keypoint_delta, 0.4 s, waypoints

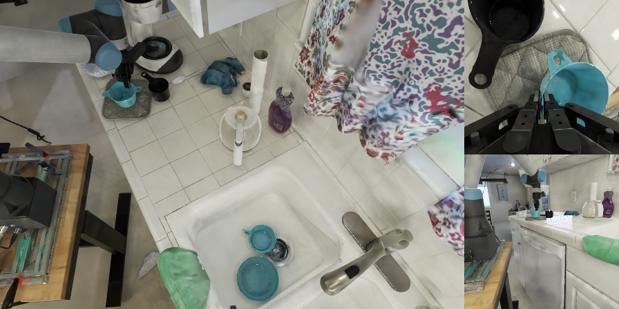R -393 876 768, -5 98 -22, -27 -22 -94, 4. Camera 948, 0 88 47, 100 -1 0

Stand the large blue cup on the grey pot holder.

R499505499496499493499501502
